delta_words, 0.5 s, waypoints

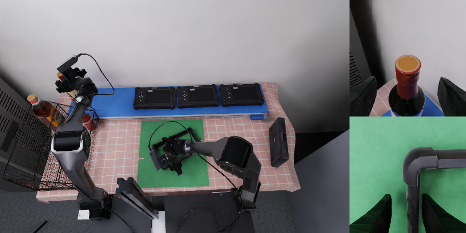R -28 936 298, 0 100 0, -44 -1 90, 31. L -507 692 624, -73 38 56, 61 1 79, 64. Camera 965, -2 86 51, 100 2 0

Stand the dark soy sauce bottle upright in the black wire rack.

R right 8 up 42 away 6 ccw 1 open 4 L left 32 down 16 away 23 tipaway 0 open 1
